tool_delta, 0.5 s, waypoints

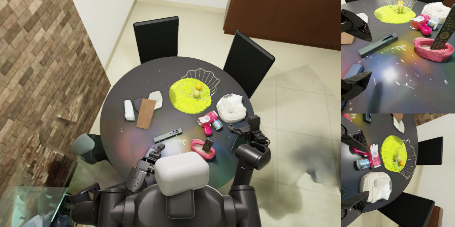R 373 1100 508, -18 58 79, 97 -4 26, 92. L -53 1243 356, 30 81 51, -24 58 -78, 74. Camera 1364, 0 89 45, 100 0 0

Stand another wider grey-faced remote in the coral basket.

L444550476495497432501
